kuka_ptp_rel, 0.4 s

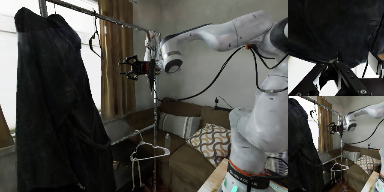R joints 37 -23 -14 -130 103 138 -38, 514 322 899, 42 91 -2, -18 11 98, 49. Camera -88 610 867, 79 -59 -18, -60 -80 -1

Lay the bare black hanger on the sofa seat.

PTP_REL {A1 0.82, A2 -0.66, A3 3.26, A4 4.27, A5 -0.85, A6 3.44, A7 8.83}
GRIP(49.2)
